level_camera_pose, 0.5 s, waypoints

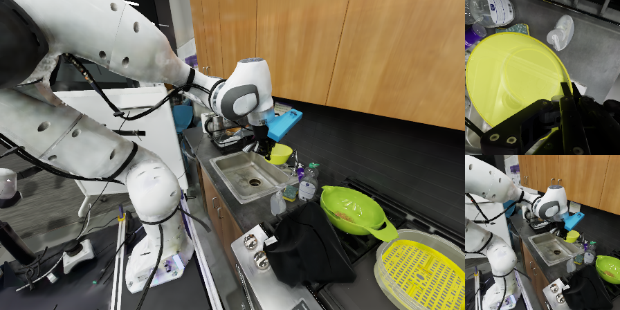R 126 310 552, 22 95 20, -70 30 -65, 4. Camera 760, -2 47 88, 100 4 0
R532578388522595520430530435004

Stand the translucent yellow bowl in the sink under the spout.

R518599434517595528450532420000
